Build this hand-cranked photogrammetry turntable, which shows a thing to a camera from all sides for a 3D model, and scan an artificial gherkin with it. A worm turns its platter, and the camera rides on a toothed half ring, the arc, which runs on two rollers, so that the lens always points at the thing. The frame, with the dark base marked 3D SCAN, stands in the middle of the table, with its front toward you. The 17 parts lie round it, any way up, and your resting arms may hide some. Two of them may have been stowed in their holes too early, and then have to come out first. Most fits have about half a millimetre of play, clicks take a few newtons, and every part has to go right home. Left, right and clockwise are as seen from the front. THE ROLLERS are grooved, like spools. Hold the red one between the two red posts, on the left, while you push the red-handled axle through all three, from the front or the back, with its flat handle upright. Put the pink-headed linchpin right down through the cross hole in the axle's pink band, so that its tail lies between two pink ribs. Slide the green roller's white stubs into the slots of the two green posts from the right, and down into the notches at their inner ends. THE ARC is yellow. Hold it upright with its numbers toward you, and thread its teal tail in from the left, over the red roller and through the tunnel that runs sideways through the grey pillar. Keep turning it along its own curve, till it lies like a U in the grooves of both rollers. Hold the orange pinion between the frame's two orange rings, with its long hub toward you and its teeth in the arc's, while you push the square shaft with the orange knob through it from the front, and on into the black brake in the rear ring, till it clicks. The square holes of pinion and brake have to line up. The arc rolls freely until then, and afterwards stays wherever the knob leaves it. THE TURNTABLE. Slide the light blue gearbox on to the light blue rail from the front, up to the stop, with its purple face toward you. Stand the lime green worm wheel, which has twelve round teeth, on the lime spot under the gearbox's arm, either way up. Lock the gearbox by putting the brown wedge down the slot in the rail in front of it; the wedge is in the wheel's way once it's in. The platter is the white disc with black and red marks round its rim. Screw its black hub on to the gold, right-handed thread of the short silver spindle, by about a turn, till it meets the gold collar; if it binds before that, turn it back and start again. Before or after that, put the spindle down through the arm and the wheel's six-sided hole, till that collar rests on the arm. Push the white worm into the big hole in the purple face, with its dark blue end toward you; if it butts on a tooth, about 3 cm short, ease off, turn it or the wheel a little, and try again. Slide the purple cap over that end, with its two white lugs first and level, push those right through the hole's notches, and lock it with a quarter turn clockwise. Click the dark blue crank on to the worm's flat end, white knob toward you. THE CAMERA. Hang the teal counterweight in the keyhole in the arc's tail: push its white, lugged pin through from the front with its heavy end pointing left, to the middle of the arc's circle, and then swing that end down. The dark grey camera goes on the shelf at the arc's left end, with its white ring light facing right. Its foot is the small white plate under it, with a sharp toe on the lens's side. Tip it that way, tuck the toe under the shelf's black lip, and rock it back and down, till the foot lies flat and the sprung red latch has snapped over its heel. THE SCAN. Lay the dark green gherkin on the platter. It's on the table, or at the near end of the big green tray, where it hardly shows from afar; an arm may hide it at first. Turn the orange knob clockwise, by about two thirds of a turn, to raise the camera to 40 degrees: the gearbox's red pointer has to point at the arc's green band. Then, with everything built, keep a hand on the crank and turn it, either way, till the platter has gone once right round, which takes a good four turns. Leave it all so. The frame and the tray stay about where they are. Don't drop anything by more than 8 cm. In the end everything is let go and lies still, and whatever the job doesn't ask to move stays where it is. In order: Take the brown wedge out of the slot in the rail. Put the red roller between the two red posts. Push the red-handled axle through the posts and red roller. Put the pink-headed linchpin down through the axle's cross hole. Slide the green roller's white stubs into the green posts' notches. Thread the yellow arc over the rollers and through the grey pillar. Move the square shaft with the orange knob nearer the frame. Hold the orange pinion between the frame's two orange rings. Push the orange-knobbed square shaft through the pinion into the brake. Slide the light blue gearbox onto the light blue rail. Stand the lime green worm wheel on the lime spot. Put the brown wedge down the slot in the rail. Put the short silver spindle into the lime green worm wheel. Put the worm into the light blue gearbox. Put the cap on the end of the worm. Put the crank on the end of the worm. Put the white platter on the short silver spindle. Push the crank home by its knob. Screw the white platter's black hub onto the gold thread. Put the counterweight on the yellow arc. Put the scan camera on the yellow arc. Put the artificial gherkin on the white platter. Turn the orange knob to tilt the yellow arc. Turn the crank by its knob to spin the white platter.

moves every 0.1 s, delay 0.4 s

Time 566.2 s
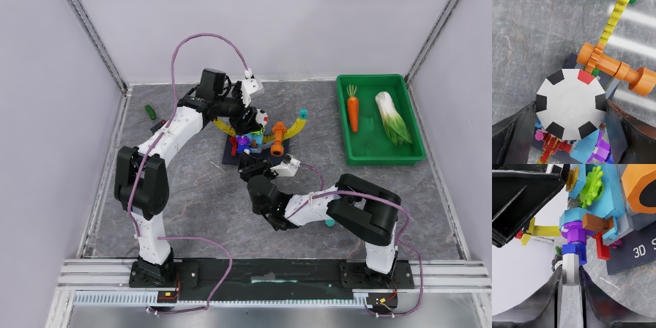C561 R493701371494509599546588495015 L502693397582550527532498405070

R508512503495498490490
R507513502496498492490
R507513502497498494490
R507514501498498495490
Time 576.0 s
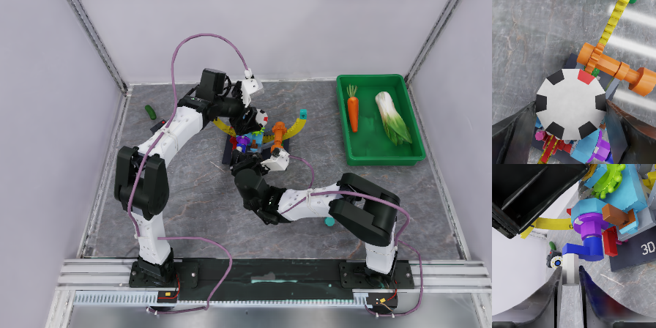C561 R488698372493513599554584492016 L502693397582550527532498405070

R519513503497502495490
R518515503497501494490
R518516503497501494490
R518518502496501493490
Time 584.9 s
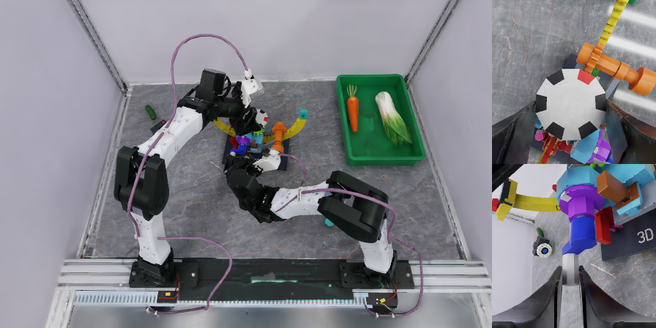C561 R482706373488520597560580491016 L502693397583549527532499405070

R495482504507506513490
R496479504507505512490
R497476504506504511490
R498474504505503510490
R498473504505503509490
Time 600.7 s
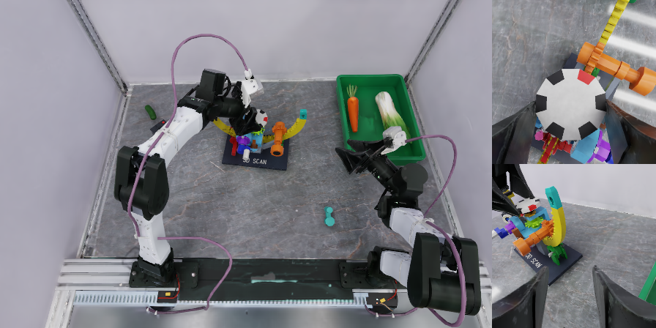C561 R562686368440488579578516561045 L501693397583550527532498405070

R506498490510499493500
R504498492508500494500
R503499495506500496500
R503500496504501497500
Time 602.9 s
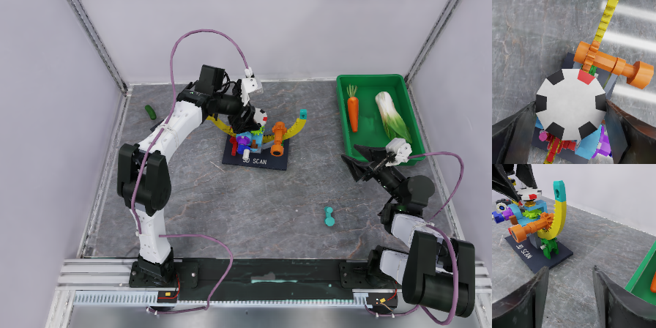C561 R564686363437484576577499564045 L501692397585551517520499402070

L500505498502511498500
L500505498502506498500
L500505499500504498500
L501505499499503499500
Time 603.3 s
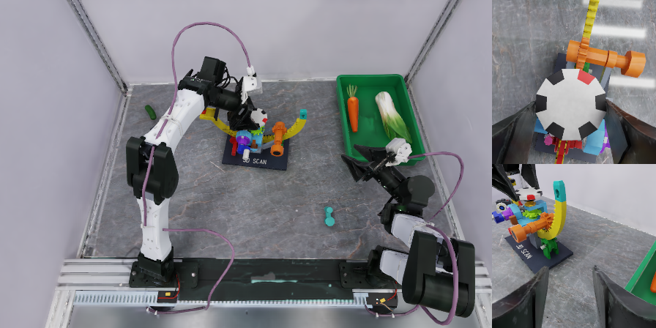C561 R564686363437484576577499564045 L501692396586551502504498400070

L501505499498503499500
L501505499
L501505499
L501505499
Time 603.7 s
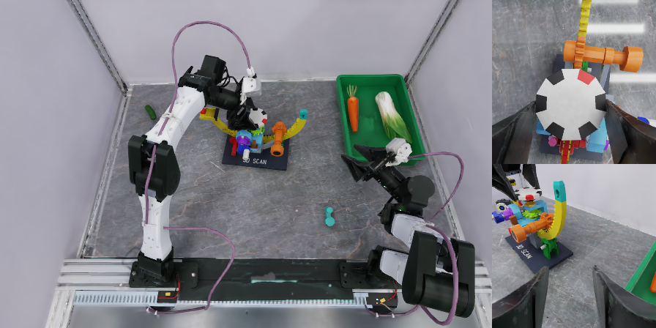C561 R564686363437484576577499564045 L501692396586551500500501400070

L500504499
L500504500
L500504500
hold
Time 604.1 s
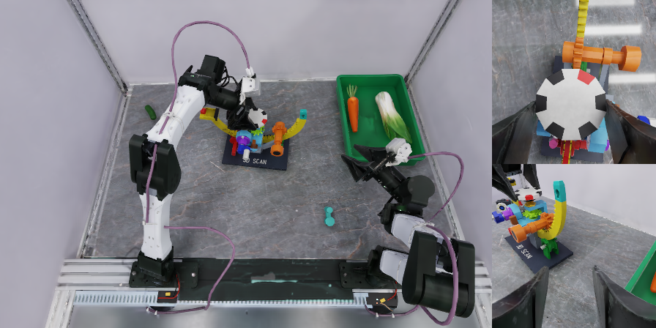C561 R564686363437484576577499564045 L501692396587549498497501400070

hold
hold
L500499500501499500514
L500500500501499500511
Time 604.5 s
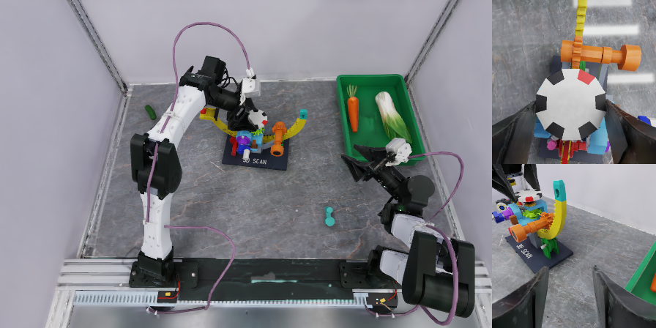C561 R564686363437484576577499564045 L501693396587549497497499400070

L500499500501499500509
hold
L501496501
L501495501
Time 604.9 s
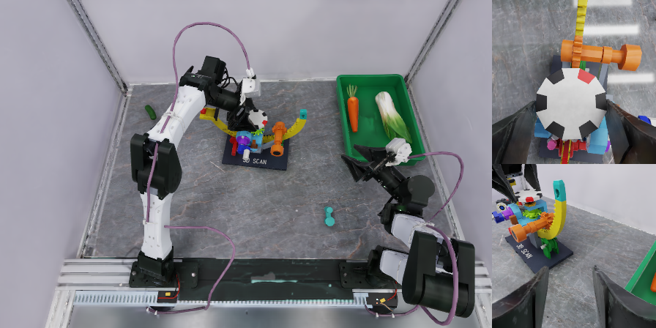C561 R564686363437484576577499564045 L501694396587550497497499400080

L501494501
L501493501
L501492500
L501492499
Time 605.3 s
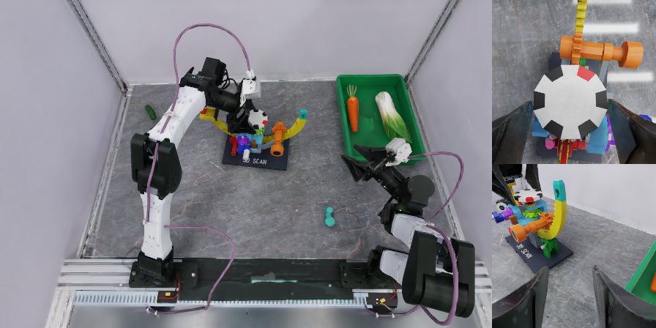C561 R564686363437484576577499564045 L501695396586550497498498400080

L500493499
L500495499
L501498499
hold
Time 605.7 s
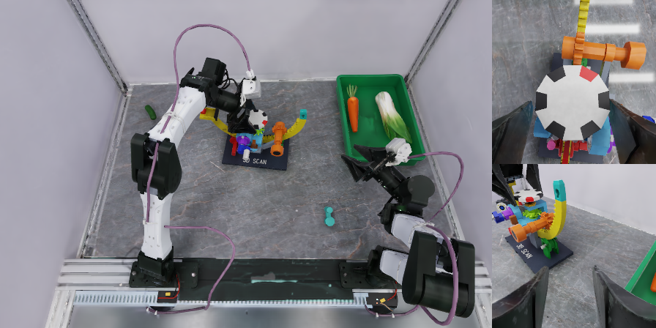C561 R564686363437484576577499564045 L501695396587550498498499400080

L503496498500499500500
L505492498500498501500
L505487498500494501500
L504485499501490501500
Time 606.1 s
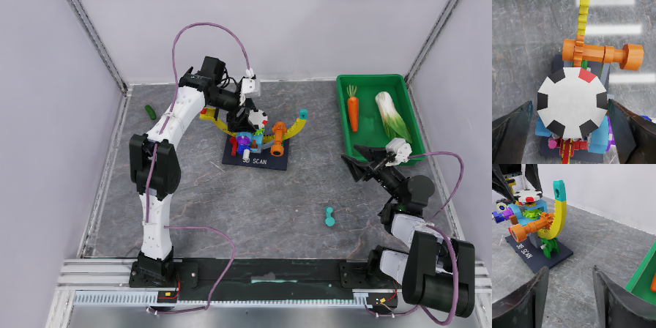C561 R564686363437484576577499564045 L501694396587550499498500400080

L503487500501483501500
L504491502501479500500
L506495506501476500500
L506497510501473499500
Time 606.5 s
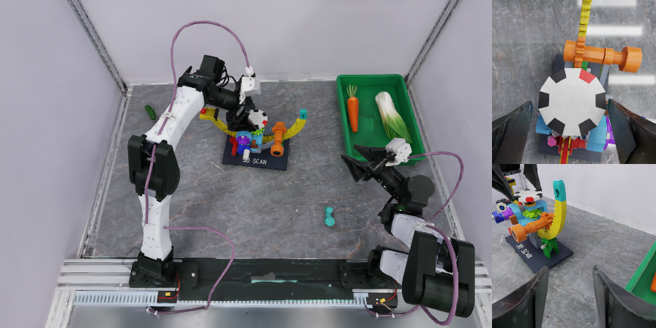C561 R564686363437484576577499564045 L500691396587550503503499400080

L506499513501472499500
L505499514502471499500
L505498514502470499500
L504497514503470499500
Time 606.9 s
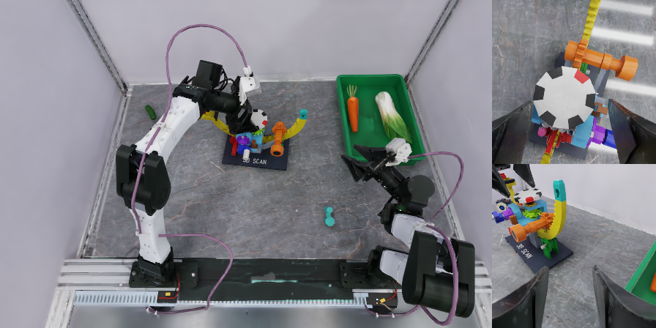C561 R564686363437484576577499564045 L500689394584551519523499403080

L502496514503469499500
L500497515503469499500
L499497515503468499500
L498497514503468499500
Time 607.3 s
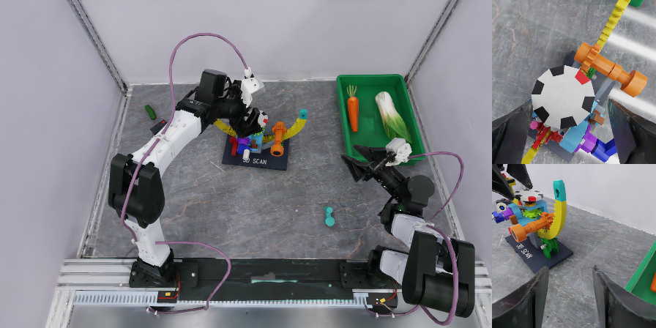C561 R564686363437484576577499564045 L501690394576552539546499411080

L497497513503467499500
L496497512503467498500
L495497512503467498500
L494497511503467499500
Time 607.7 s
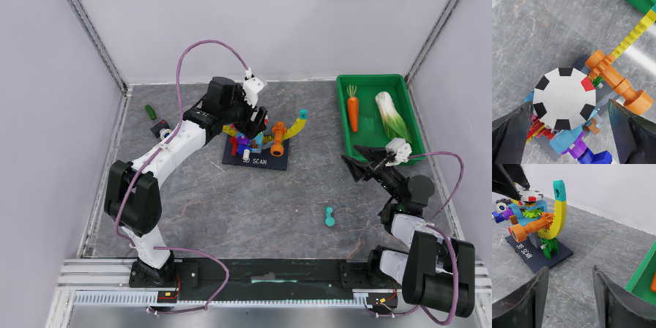C561 R564686363437484576577499564045 L502689395563552558568499426080

L494497510503467499500
L494497510503467499500
L494498510502467499500
L494499511502467500500
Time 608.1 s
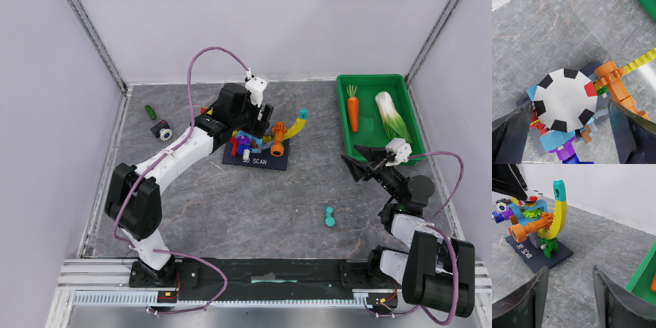C561 R564686363437484576577499564045 L502689396545552572585499447080

L494504511501467501500
L493510508499467502500
L492513506498467503500
L491512505499466503500
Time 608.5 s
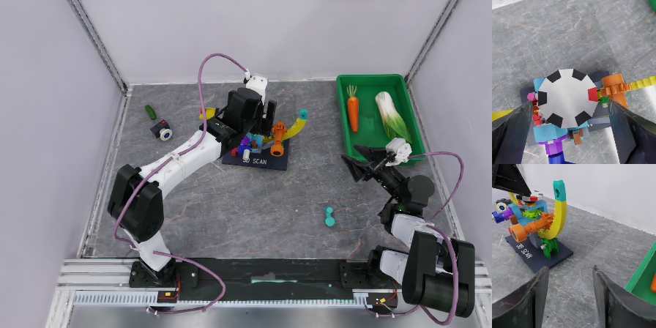C561 R564686363437484576577499564045 L501686396526549583596498471080

L491511503499466504500
L490512501499467504500
L489513500499467505500
L487515498498468506500
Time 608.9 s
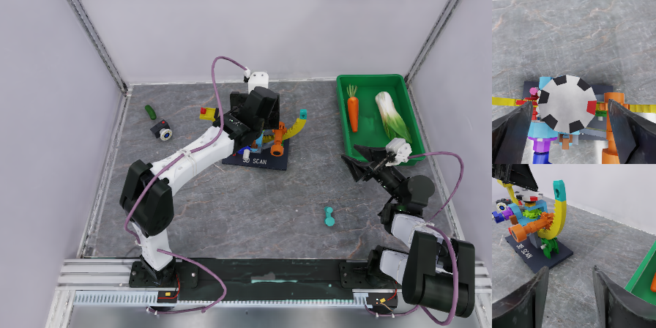C561 R564686363437484576577499564045 L502686398504550587600496498080

L487520497498472507500
L486524495498477508500
L486525493498482509500
L488522495499486509500
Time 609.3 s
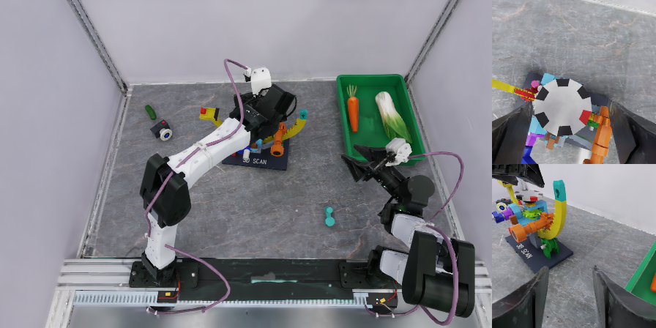C561 R564686363437484576577499564045 L502685400482550584596493525080

L492519497500489509500
L493518498501492509500
L495516498501494509500
L496514499501496508500
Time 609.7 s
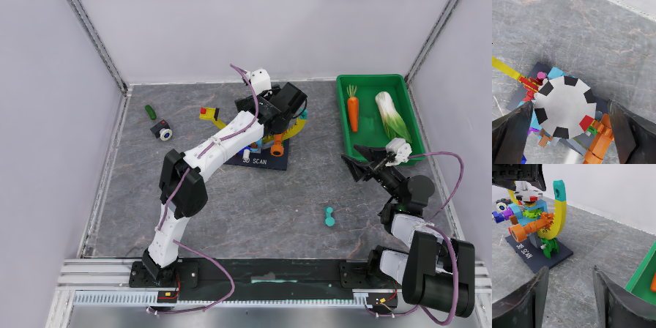C561 R564686363437484576577499564045 L500689399467553578591494542080

L496513499501497509500
L497513500500497509500
L497513500500498510500
L497513500500498510500
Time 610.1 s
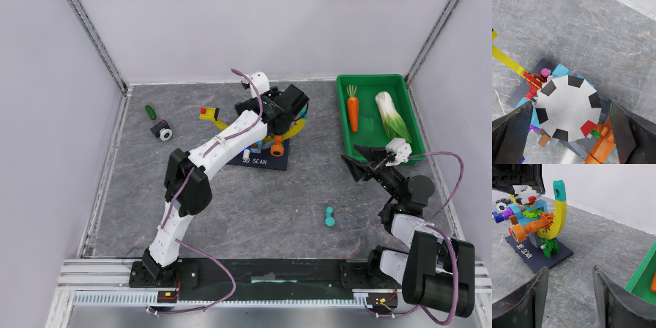C561 R564686363437484576577499564045 L499690398464553577588493546080

L497510500500498508500
L497504500501499506500
L497497501502499503500
L498494502
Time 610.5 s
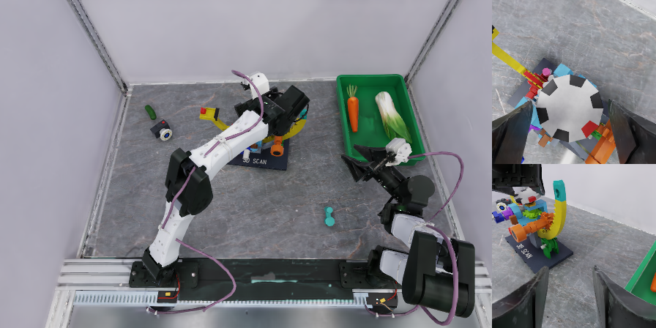C561 R564686363437484576577499564045 L499693398461552576588496547080

L499495501
L501496501
L501497500
L501498500
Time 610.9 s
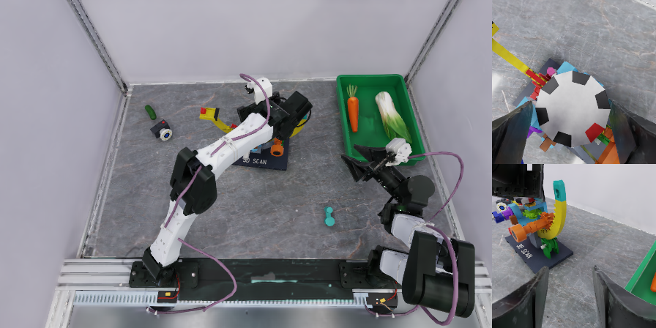C561 R564686363437484576577499564045 L498694398457549576587501548080

hold
hold
L502499498501503499500
L504499496502505499500
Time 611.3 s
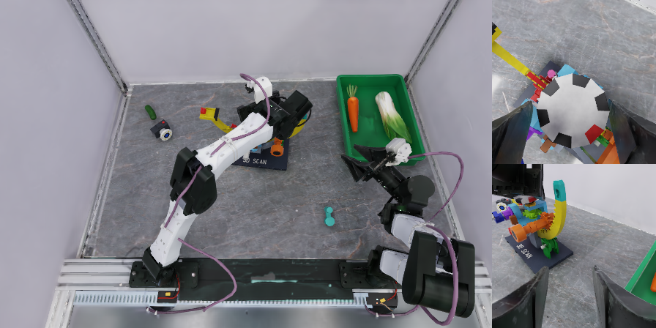C561 R564686363437484576577499564045 L498694398457549576587501549080

L504499496504510499500
L505492498507513497500
L505485503510516496500
L504486506509517496500
L505486507509517497500
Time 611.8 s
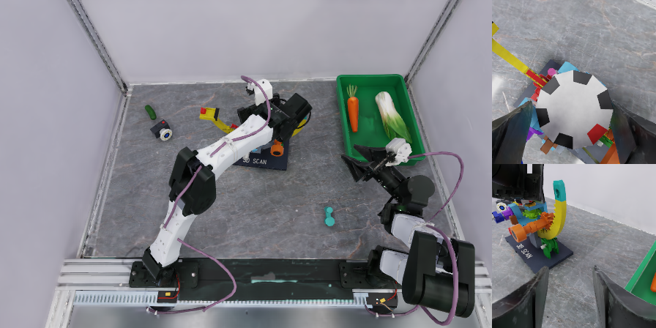C561 R564686363437484576577499564045 L498697397458549577589504546080

L507486507509518497500
L508487507508514496500
L508488508506510496500
L507488508504507495500
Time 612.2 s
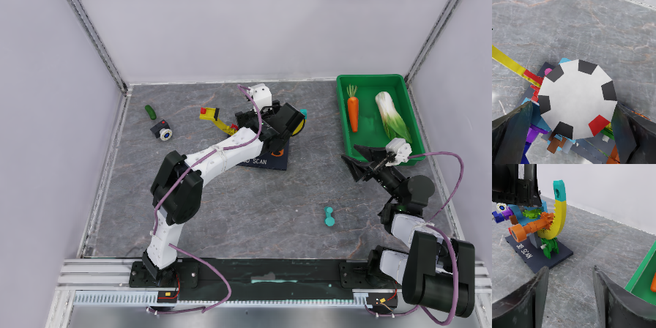C561 R564686363437484576577499564045 L498697396470543585594500533081

L505491507503505496500
L502494504501504496500
L501495503501503496500
L500495503501502497500
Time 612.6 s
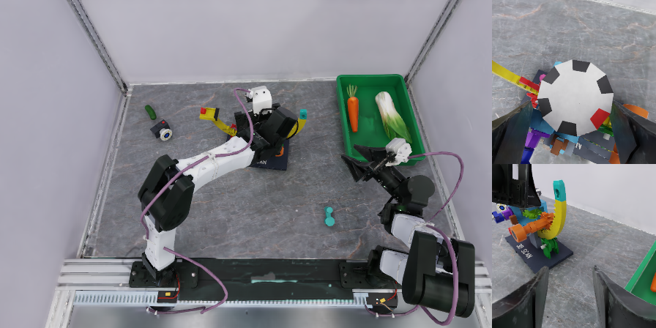C561 R564686363437484576577499564045 L500695396478539590597498524081

L499495502
L500498501
hold
L500502500
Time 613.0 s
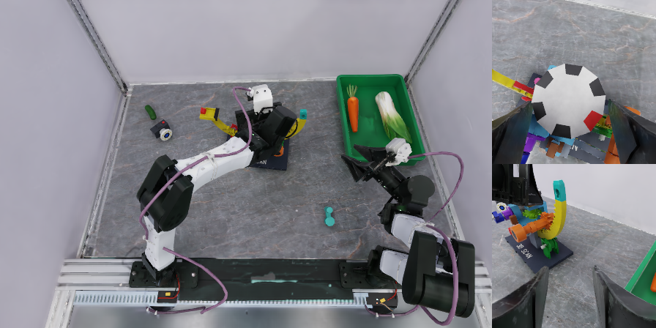C561 R564686363437484576577499564045 L500694397481538590598496522081

L499502500
L499502500
L499502500
hold
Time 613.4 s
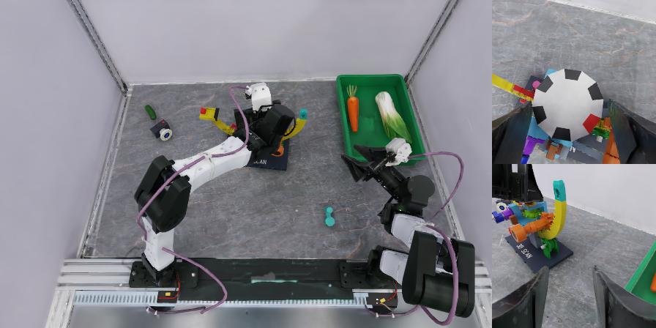C561 R564686363437484576577499564045 L501693397483538591598494521081

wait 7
L499501500500504499500
L498501500500508499500
L499499500500513497500
L504490502502516494500
L507485502504513494495
L507486503504509496495
L507487503503505497495
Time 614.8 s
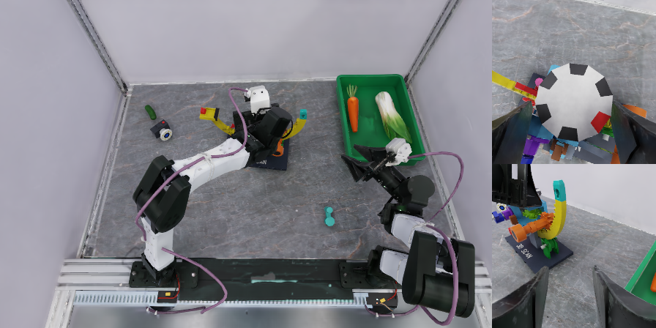C561 R564686363437484576577499564045 L498697397486540590598497517081

L505488503503503498495
L504489502502502497495
L504489502503502498495
L502489502502501498495
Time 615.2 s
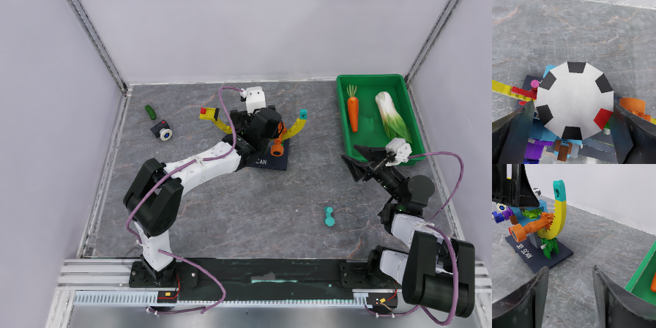C561 R564686363437484576577499564045 L499696397495540591599493508076

L502490501502501498495
L502492501502500498495
L502492501502500498495
L501493501502500498495
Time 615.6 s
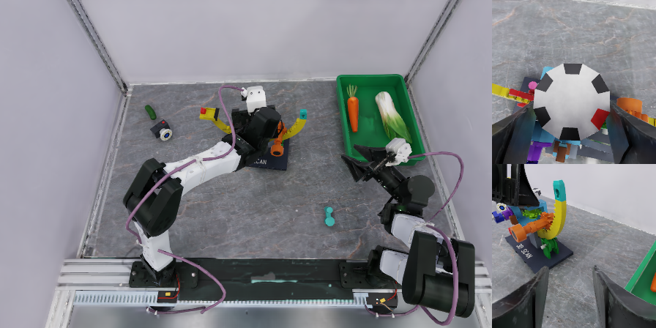C561 R564686363437484576577499564045 L500696397497540592600493506070

L501493501502500498509
L501493501
L501493501
L501493501
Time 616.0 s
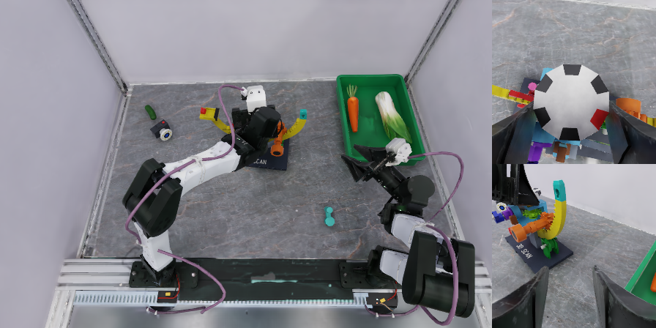C561 R564686363437484576577499564045 L500696397498540592600493506070

L501494501
L502494501
L501494501
L501495501
L501495501
L501495501
L501496501
L501497501
hold
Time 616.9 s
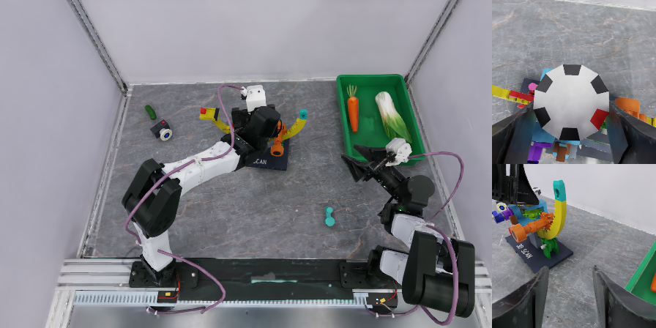C561 R564686363437484576577499564045 L500695397498540592600493505070

L501508500
L500517499496500504500
L501519499495500504500
L500519499495500504500
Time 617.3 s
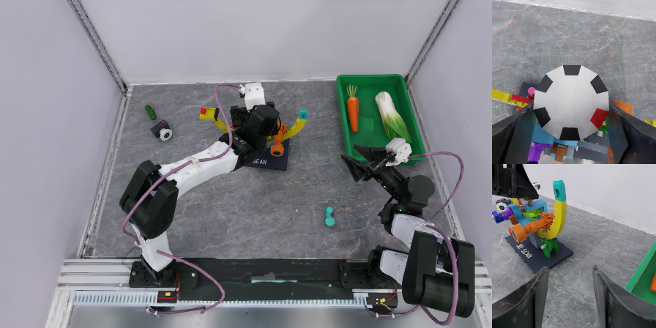C561 R564686363437484576577499564045 L500689398499535594599488505070

L500518499495500504500
L500517499495500504500
L500513498496500503500
L500510497496501503500
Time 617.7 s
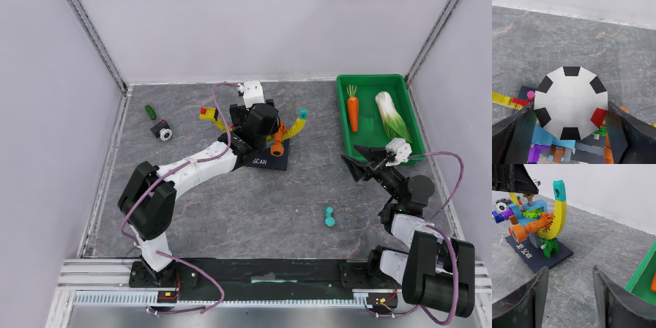C561 R564686363437484576577499564045 L500689398499534594599488505070

L499510497497501502500
L499509497497501502500
L499509497497501502500
L501508496497501504500
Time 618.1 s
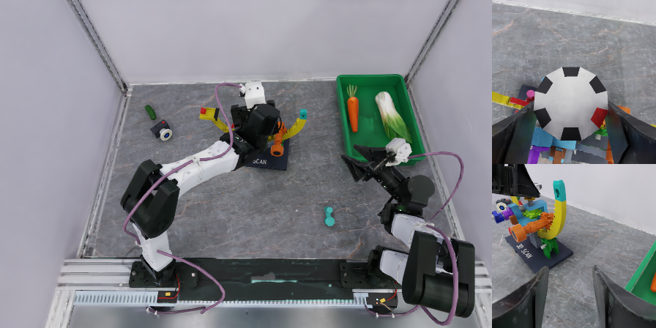C561 R564686363437484576577499564045 L500691398498536593599489506070

L502507495497501506500
L502505496497501507500
L500503497498500508500
L499502497499500509500
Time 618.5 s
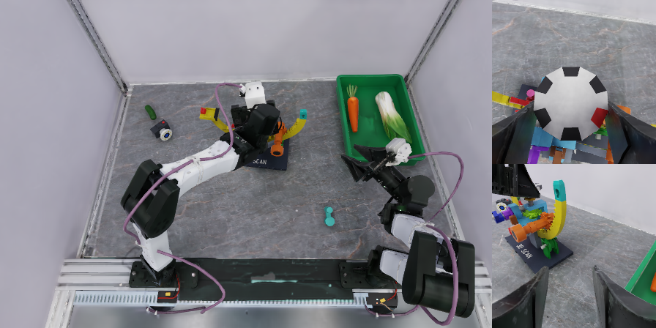C561 R564686363437484576577499564045 L500691398498536593599489506070

L499501497499499510500
L499501497499500509500
L499501497499500508500
L499501497500500506500
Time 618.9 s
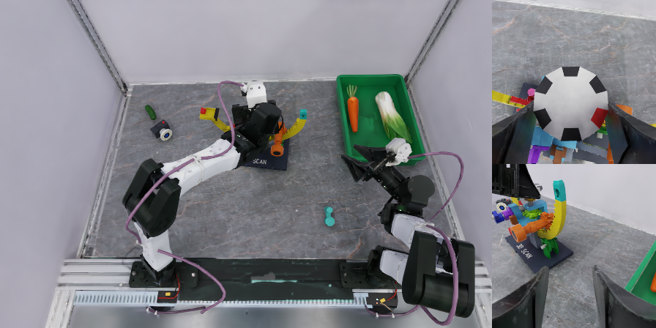C561 R564686363437484576577499564045 L501692398497538593599492507070

L500494499502500503500
L501487500504500501500
L500487501504500500500
L500488501504499500500
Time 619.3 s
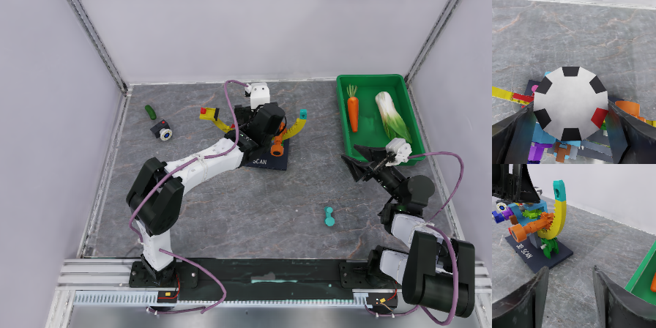C561 R564686363437484576577499564045 L500695397494541591600500507070

L500488501504499499500
L500489501503499498500
L500490501503499498500
L500491501502499498500
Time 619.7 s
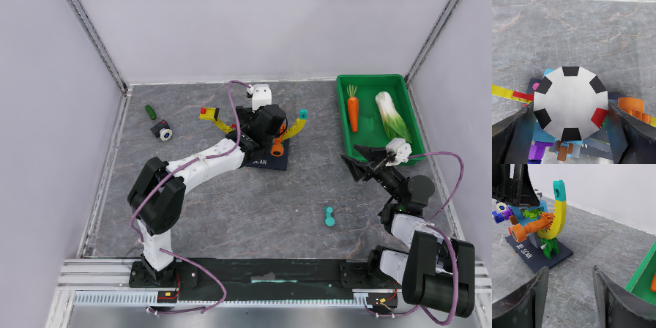C561 R564686363437484576577499564045 L500695397494541591600502506070

L500491501502500498500
L500492501502500497500
L500493501
L500495501
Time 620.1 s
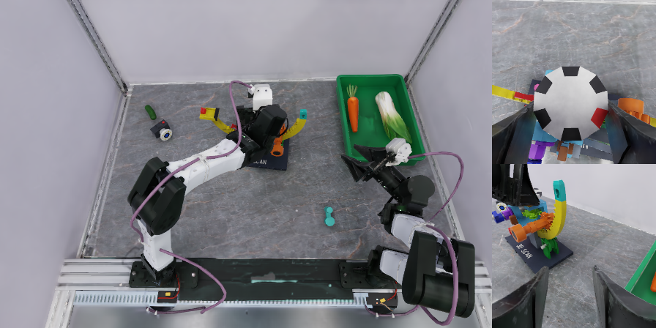C561 R564686363437484576577499564045 L500694397493540592600503507070

hold
L500503501
L500504500
L500505500
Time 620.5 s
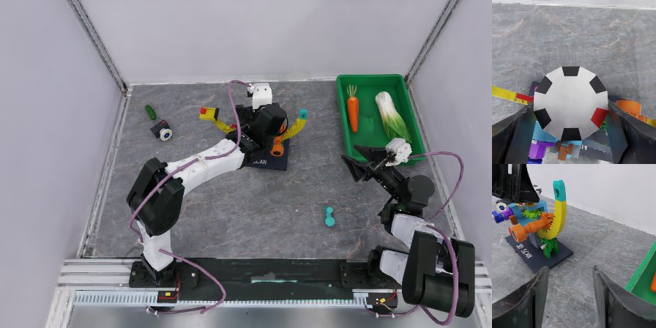C561 R564686363437484576577499564045 L500692397493538592600501507070

L501505499
L501505500
L501505499
L501504499
L501504499
L501505499
L499506501496500500506
L497507501493499499500
L497507501494499499500
L498504501495499500500
L497505503496499501500
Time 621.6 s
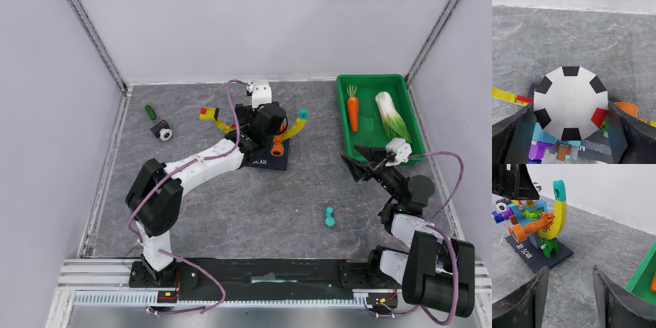C561 R564686363437484576577499564045 L501691397494537593600500506070

L496505503497499501500
L497504504
L496504504
L497503504
